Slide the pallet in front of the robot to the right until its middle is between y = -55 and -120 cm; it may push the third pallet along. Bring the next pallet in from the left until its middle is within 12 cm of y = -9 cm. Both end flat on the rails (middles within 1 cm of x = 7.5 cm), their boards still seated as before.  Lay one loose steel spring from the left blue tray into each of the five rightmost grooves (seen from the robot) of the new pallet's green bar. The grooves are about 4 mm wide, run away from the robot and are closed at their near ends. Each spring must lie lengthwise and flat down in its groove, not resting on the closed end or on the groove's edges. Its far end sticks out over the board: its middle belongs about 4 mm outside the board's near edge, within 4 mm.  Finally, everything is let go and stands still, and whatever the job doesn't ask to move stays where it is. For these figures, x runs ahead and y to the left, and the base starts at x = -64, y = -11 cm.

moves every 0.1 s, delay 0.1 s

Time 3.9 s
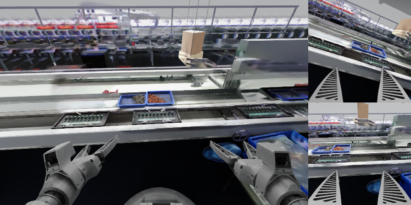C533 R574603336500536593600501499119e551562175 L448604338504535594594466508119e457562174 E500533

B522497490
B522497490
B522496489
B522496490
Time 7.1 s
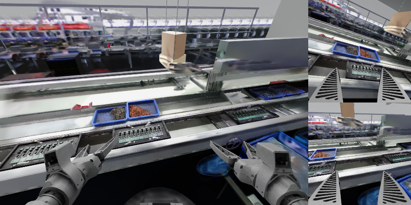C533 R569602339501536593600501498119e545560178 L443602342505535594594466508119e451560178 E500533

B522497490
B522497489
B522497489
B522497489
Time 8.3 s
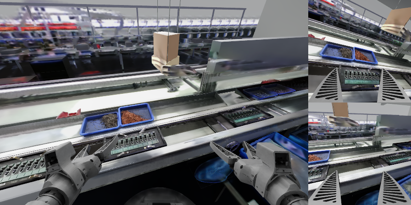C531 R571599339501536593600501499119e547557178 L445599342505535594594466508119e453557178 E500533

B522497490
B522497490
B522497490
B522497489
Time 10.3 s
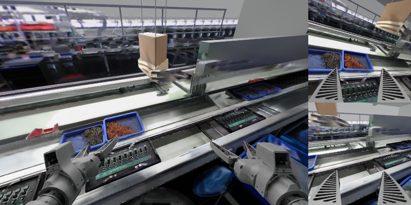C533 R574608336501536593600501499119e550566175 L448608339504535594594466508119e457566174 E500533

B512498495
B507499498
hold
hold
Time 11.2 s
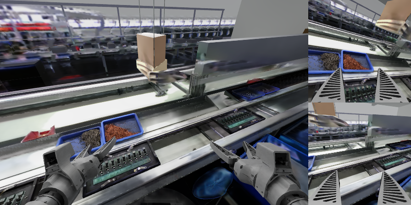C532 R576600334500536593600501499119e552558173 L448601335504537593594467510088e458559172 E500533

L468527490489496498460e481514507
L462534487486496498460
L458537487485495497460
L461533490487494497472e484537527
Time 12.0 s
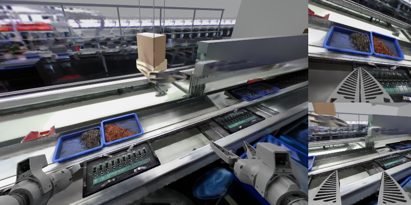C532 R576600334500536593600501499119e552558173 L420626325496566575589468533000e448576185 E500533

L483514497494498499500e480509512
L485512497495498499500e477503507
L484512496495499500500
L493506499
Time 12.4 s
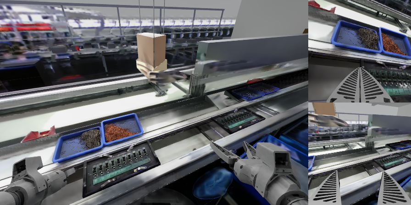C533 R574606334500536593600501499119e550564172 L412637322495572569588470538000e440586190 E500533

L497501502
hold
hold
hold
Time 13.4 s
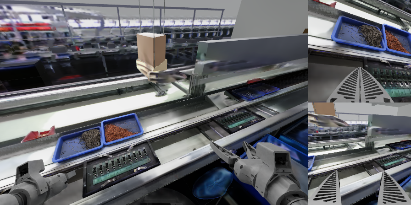C533 R574606334500536593600501499119e550564172 L410644322496572569587469538000e436582187 E500533

L505525495
L513513502
L516505506
L519500509
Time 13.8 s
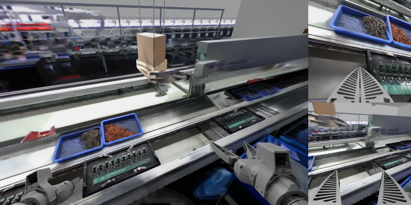C533 R574606334500536593600501499119e550564172 L414653321495573568587470538000e435579184 E500533

L522498512501502501500e498504504
L536497518502505501500e494505507
L543498521502507502500
L550498523502508502500
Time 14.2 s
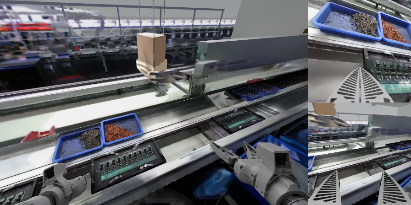C532 R576600334500536593600501499119e552558173 L427647327497572569589471535000e437575187 E500533

L550497526502509502500
L552496528503510502500
L551497527503510503500
L552498527503510502500
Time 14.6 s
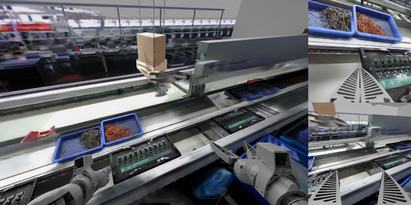C532 R576600334500536593600501499119e552558173 L449647336504571570594473522000e435582195 E500533

L551497527503510502500
L551497528503511503500
L551498528503511503500
L551498528503511503500
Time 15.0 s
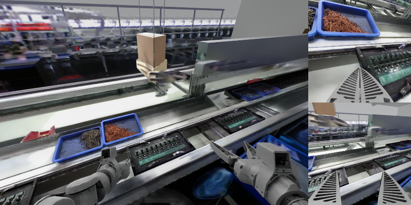C532 R576600334500536593600501499119e552558173 L471647346512569571597475507000e434589207 E500533

L551498528503511503500
L551498528503511503500
L551497529503511503500
L551497529502511503500
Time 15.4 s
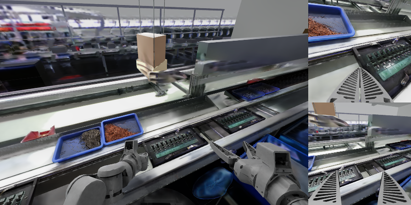C532 R576600334500536593600501499119e552558173 L492647355521567571597479491000e435596223 E500533

L551497529502511502500
L551496530503510502500
L552496530503511502500
L548495527502510502500
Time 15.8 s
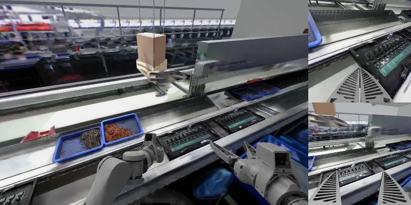C532 R576600334500536593600501499119e552558173 L513648365529567568595482476000e439599241 E500533

L542495525502509502500
L530495518502506501500
L519495513502504500500
L506494506501501499500
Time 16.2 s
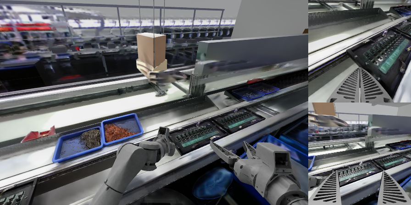C532 R576600334500536593600501499119e552558173 L528647372535567566593485466000e443600255 E500533

L498491501501499499500
L495491498
L494495495499499500500
L497498496
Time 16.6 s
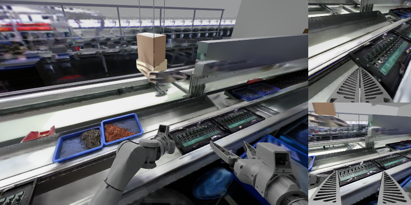C532 R576600334500536593600501499119e552558173 L527644373535566567593485466000e444599256 E500533

L501499497e496499500
L501500498e495499501
L499498502
L500498502
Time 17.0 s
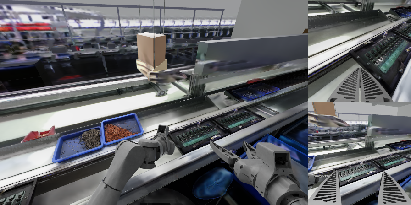C532 R576600334500536593600501499119e552558173 L526644372535567566593485466000e443599256 E500533

L501498501
L501499501
hold
hold
hold
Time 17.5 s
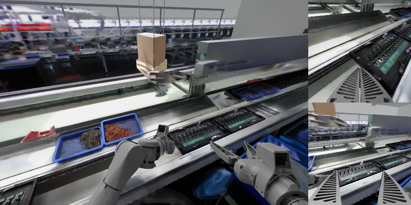C532 R576600334500536593600501499119e552558173 L526644372535566566593485467000e443599255 E500533

hold
L494498497500498499500
L487496494500497499500
L471494485499494499500
L458492478498492499500
L446491469497489498500
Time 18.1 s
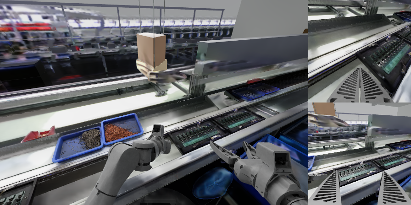C532 R576600334500536593600501499119e552558173 L518640370531565569595483473000e441600249 E500533

L439489464497487497500
L436488461496487497500e489492444
L436489460496487497500e489488447
L434490462497487497500
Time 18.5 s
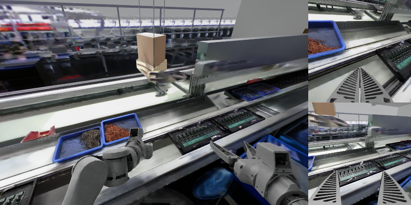C532 R576600334500536593600501499119e552558173 L492634359521566572597479491000e439598229 E500533

L435491461496487497500
L437492461496487497500
L437492463496487496500e502480456
L437494463496488496500e496478459
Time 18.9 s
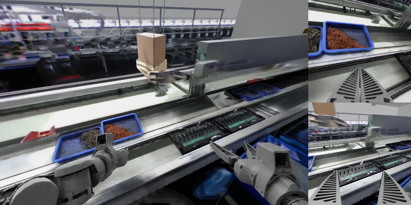C532 R576600334500536593600501499119e552558173 L464629346510568573596475511000e438592210 E500533

L433496464496488498500
L435499464496490498500
L436501464497491497500e486468463
L437503465497492497500e475458460
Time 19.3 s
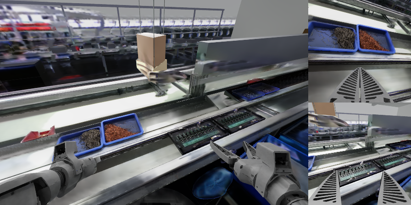C532 R576600334500536593600501499119e552558173 L435626333500570571592472528000e437583196 E500533

L433505464497492498500
L434505465497494499500
L435504465498496499500e476449471
L435503466e472443474
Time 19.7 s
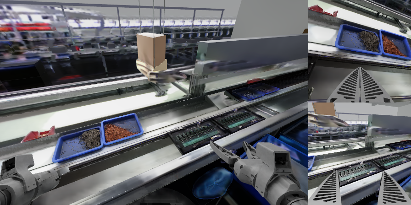C532 R576600334500536593600501499119e552558173 L408626320495572569588470538000e430568183 E500533

L430505463
L431506463
L431504465
L431503465e475463499
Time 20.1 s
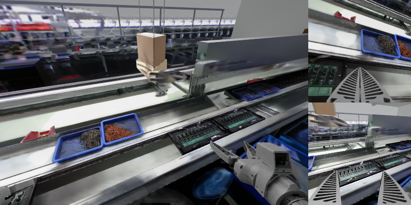C532 R576600334500536593600501499119e552558173 L380626307495572569587470538000e421550176 E500533

L430503466e473465503
L429503465
L430502466498499500500
L429501466496499502500
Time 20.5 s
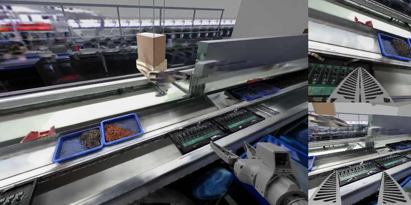C532 R576600334500536593600501499119e552558173 L353627294495572569587470539000e411538178 E500533

L429501467495499504500
L430500468493498506500
L429500467492497507500
L430501468491497507500
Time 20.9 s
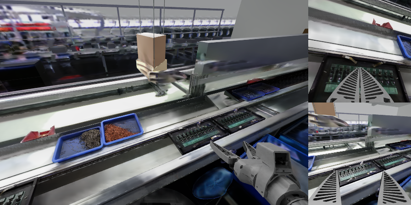C532 R576600334500536593600501499119e552558173 L324627281488577563587478543000e400531186 E500533

L430501469491497508500
L439506475492496507500
L449513478493495506500
L466512487495496504500
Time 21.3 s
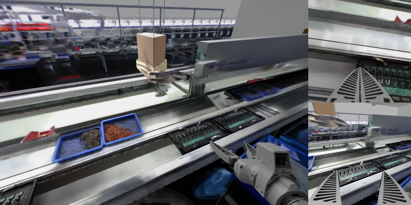C532 R576600334500536593600501499119e552558173 L298630269477582553586492550000e392527196 E500533

L479507494497498503500
L490503498
L496501500
hold
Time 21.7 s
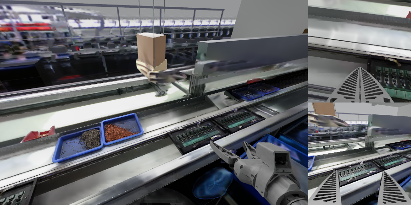C532 R576600334500536593600501499119e552558173 L291632266473583549585496552000e389527202 E500533

hold
L498500499
L498500499
hold
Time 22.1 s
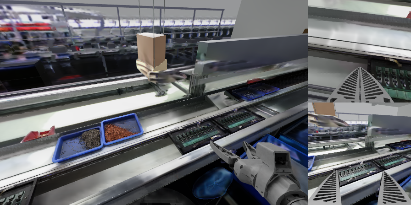C532 R576600334500536593600501499119e552558173 L291632266473583549585497552000e389528202 E500533

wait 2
L499506500
L499512500500499500500
L497523501
L496532501501498500500
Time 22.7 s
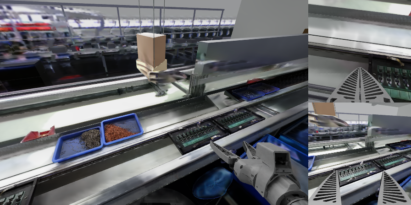C532 R576600334500536593600501499119e552558173 L290637266473583548585497553000e388529203 E500533

L500527505
L506519509502501500500
L514510509502504498500
L518503509503505498500
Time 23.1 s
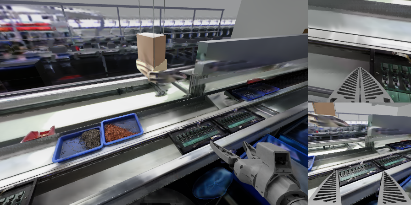C532 R576600334500536593600501499119e552558173 L291646267473583549585496553000e388535205 E500533

L522500510503504497500
L527501510503504496500
L538501515506503494500
L548501519508503492500
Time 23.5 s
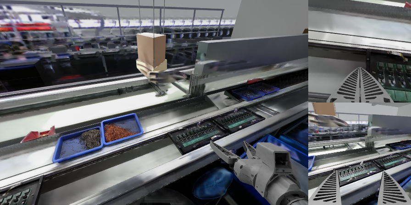C532 R576600334500536593600501499119e552558173 L299646272478581555588492548000e390536202 E500533

L555501521508503491500
L557501522508503491500
L557501522507502492500
L557502521505502494500
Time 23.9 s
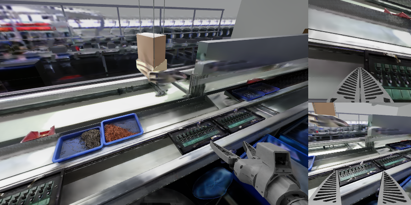C532 R576600334500536593600501499119e552558173 L320646281489576564588478542000e396539193 E500533

L558502521503501496500
L558501521503501496500
L559501522502501496500
L558501522
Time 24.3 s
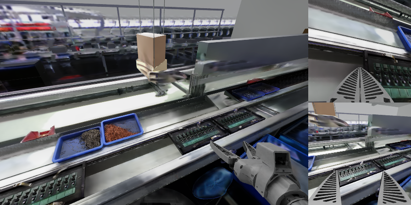C532 R576600334500536593600501499119e552558173 L341646291493573568588472539000e404542185 E500533

L559501523e525516485
L559500524e525518488
L560500525
L560500525
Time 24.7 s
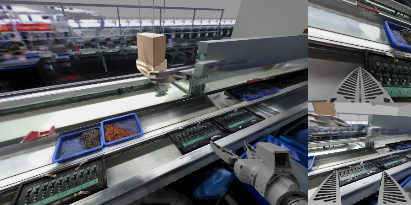C532 R576600334500536593600501499119e552558173 L362647299493573568587472539000e413548180 E500533

L559499525
L558498525
L553498523
L548497522
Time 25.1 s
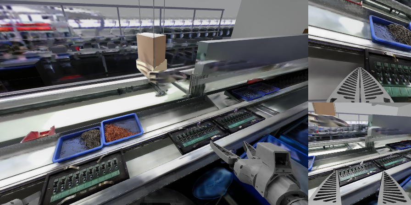C532 R576600334500536593600501499119e552558173 L383647309493574567587472539000e420554179 E500533

L533497516
L524498510
L509497502
L501494499
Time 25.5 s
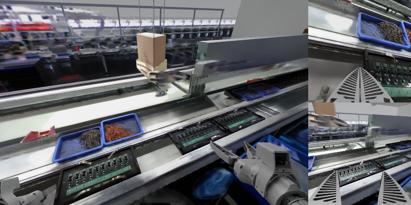C532 R576600334500536593600501499119e552558173 L394647314494573568587471539000e423558179 E500533

L496493497
L498495496
L500498497
L502500498
